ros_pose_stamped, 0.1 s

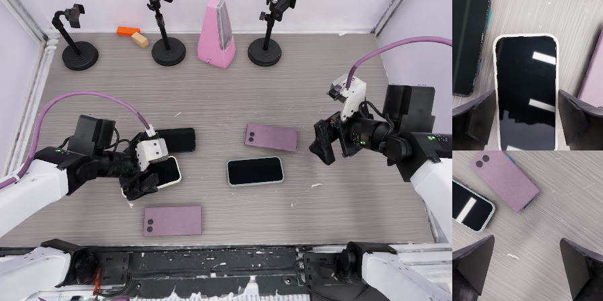R 283 -257 145, 56 41 -72, 59 -81 -1, 85. L 220 170 50, 19 -62 -76, -94 -33 4, 75. Camera 15 -13 709, 38 -1 -92, 0 -100 1
right_pose: {position: {x: 0.2828, y: -0.2571, z: 0.1451}, orientation: {x: -0.883, y: -0.284, z: -0.354, w: 0.120}}
right_gripper: {position: 0.0850}
left_pose: {position: {x: 0.2203, y: 0.1699, z: 0.0501}, orientation: {x: 0.768, y: -0.537, z: 0.274, w: 0.215}}
left_gripper: {position: 0.0750}

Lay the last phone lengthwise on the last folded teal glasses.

right_gripper: {position: 0.0861}
left_pose: {position: {x: 0.2200, y: 0.1641, z: 0.0562}, orientation: {x: 0.745, y: -0.552, z: 0.294, w: 0.232}}
left_gripper: {position: 0.0598}
